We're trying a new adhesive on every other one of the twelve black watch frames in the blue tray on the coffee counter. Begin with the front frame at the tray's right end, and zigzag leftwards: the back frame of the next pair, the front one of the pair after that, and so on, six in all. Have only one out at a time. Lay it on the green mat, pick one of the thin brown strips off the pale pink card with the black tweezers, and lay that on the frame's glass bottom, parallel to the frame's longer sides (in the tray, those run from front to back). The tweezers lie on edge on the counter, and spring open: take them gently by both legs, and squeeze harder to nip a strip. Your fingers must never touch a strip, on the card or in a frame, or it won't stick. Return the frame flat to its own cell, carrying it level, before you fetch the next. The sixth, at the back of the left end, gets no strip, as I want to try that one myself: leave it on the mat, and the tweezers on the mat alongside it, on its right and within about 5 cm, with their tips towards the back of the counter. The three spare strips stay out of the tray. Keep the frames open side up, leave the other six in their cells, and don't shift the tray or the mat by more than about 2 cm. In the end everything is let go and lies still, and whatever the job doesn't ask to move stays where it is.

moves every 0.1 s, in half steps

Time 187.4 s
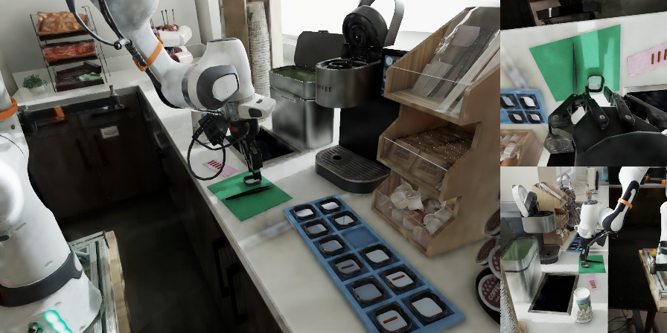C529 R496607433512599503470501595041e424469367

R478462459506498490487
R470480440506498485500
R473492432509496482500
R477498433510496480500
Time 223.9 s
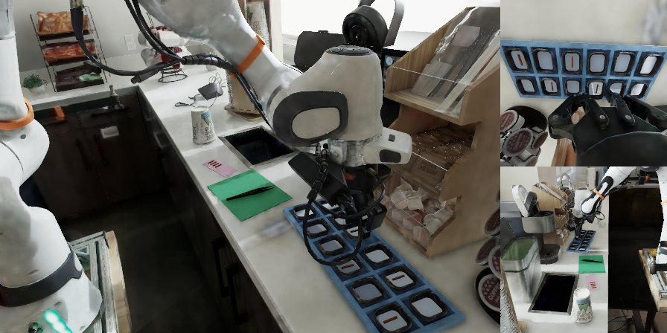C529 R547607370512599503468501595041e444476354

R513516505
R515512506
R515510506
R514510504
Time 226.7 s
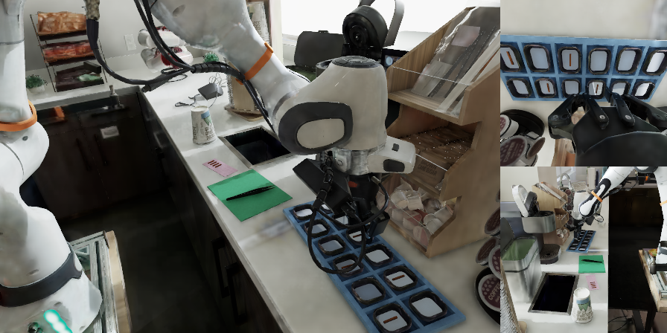C529 R548611371511599504468500595041e447479355

hold
hold
hold
R500500500500500500514
R500498500500500500509
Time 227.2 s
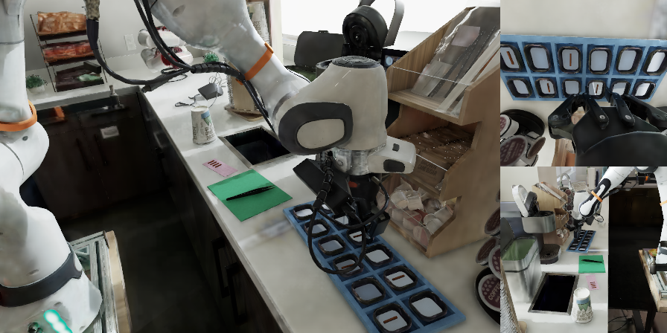C529 R549611371511599504469500595043e447479355

R500498500500500500509
R500496500
R500480500
R500466500
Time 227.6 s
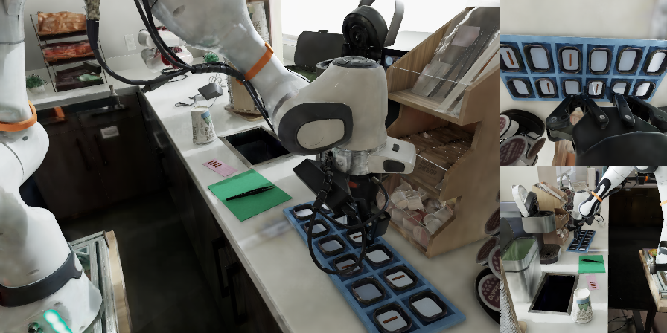C529 R549611371511599504469500595050e447479355

R496456502
R491446504
R471452510499500506500
R449460516498500511500
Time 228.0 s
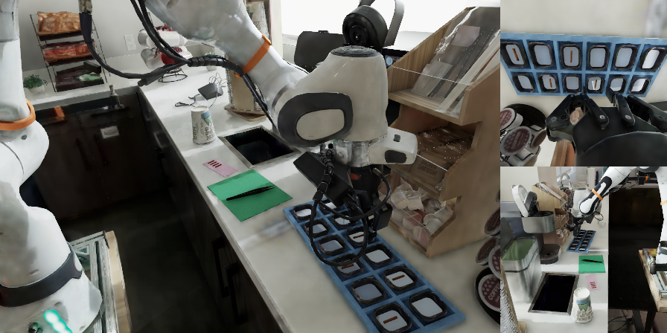C529 R549607372512599504468500595050e445477355

R422470526495500516500
R409476527494502518500
R419480522494502515500
R425484516495502513500
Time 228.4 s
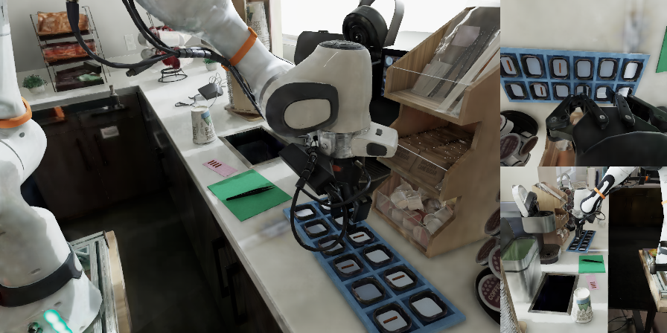C529 R540606377506600504467498594050e441475356

R434488509494502510500
R439490505494504510500
R450488503493504508500
R457490502493504508500
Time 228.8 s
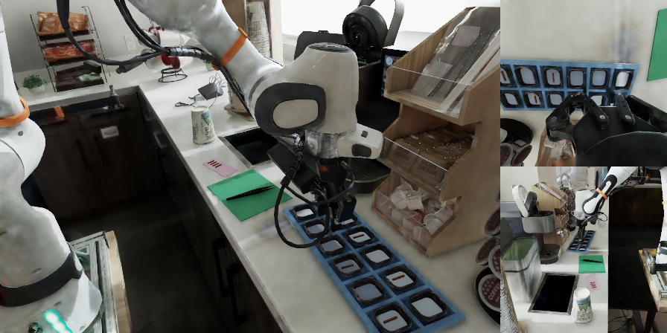C529 R534607378503600503467498594050e438473356

R463492499493502508500
R468494499493502508500
R469496498494502506500
R473494498494502506500
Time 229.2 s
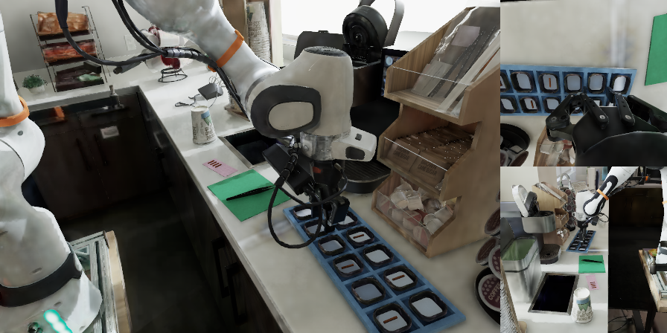C529 R531609379502600503467498594050e438473357

R476496497492502505500
R479498499493502503500
R482496499493502503500
R488494497495502501500
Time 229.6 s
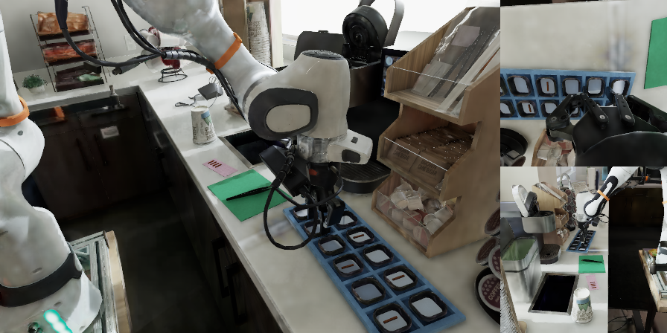C529 R529610379500600503467498594050e438473357

R490490497495502501500
R493490496
R493488496
R493488496
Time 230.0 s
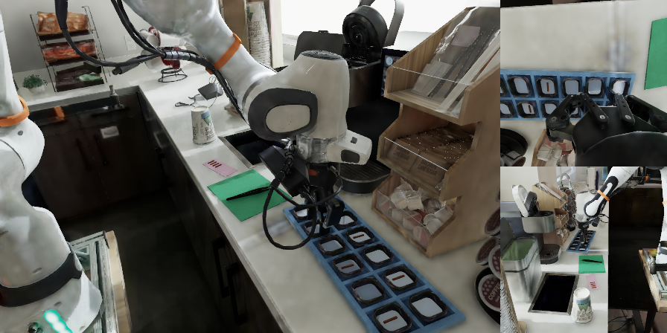C529 R529610379500600502468498595050e438473357

R495488497
R493490496
R493490496
R494494494
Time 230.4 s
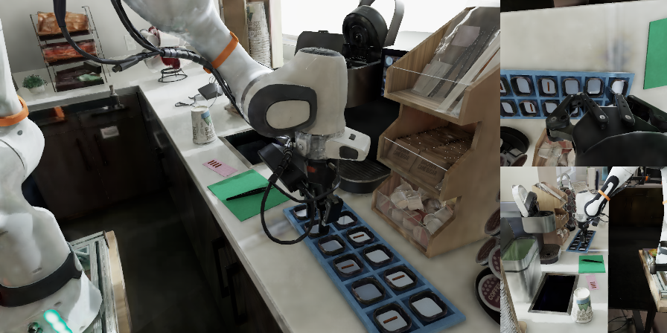C529 R528609380500600500468500595050e437473357

R496496495
R498500496
hold
hold
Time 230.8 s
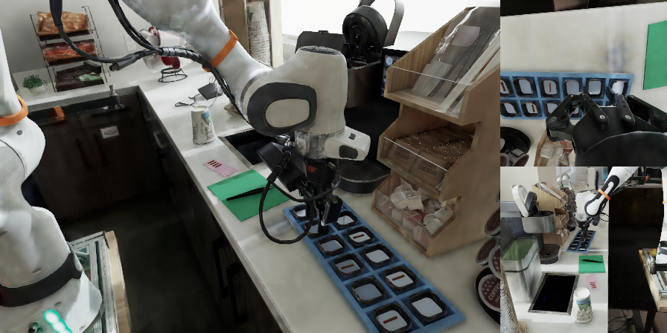C529 R528609379500600500468500595050e437472356

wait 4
R503506499
R503510499500502500500
R503514499
R503516499
R504518500
R506518501
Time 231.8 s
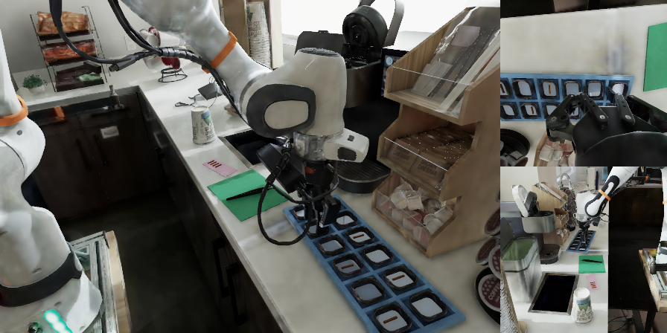C529 R527610379499600500468500595050e437472356

R509516501
R511514502
R511512502
R511512502
R511512502
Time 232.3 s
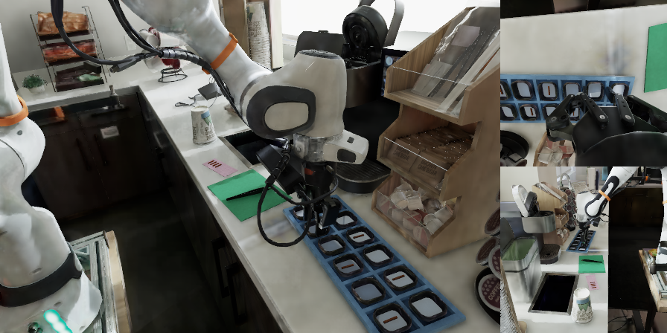C529 R527610379498600500469500595050e437473357

R511510502
R511508502
R509504501
R507502500
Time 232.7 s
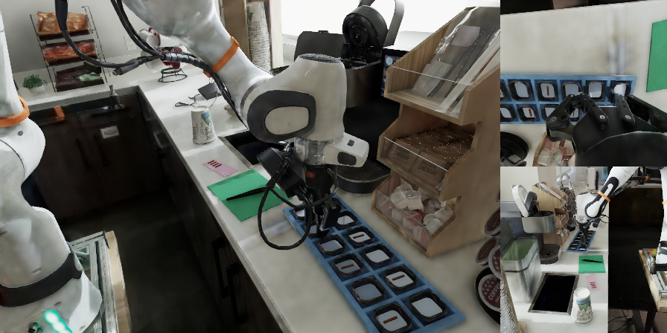C529 R527612379499600500469500595050e438473357

R506498501
R504498500
hold
hold
